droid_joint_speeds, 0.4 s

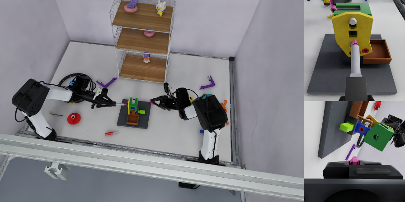R joints 29 106 39 42 -45 47, 309 -92 95, 21 93 -30, -34 36 87, 17. L joints -23 94 37 12 58 38, 257 136 99, 2 -92 -40, -100 -2 0, 20. Camera -390 -180 1202, 53 7 -84, 15 -99 1

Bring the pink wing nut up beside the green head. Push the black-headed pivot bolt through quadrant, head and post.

[0.01, 0.15, -0.05, 0.61, -0.26, -0.22, 1.00, 0.00, 0.00, 0.00, 0.00, 0.00, 0.00, 1.00]
